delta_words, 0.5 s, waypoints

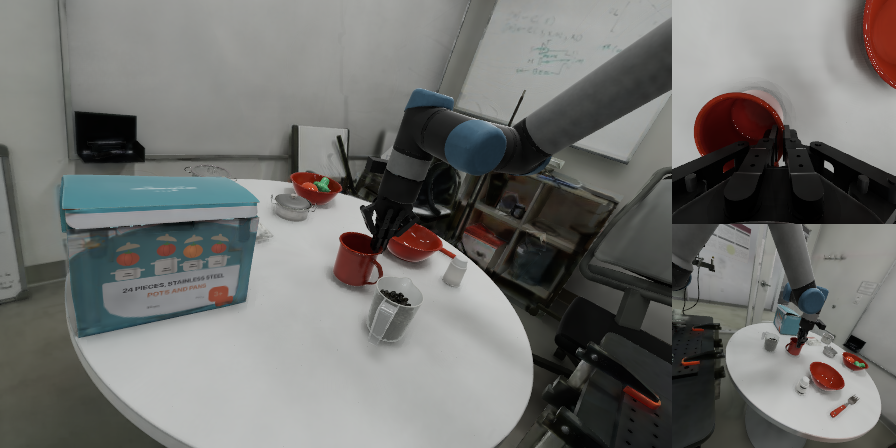R 171 312 631, -2 100 -1, 95 2 30, 5. Camera 402, 11 42 90, 97 -25 0

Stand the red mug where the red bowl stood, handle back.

R right 2 down 5 away 1 tipaway 0 close 5
